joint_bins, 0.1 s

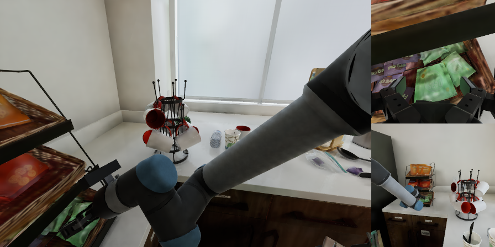R joints -172 -59 110 -190 -72 -3, 674 302 97, 67 40 -62, 39 -90 -16, 85. Camera 277 341 475, 62 -70 -36, -74 -67 1

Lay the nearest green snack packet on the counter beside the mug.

128 128 128 128 128 128 255
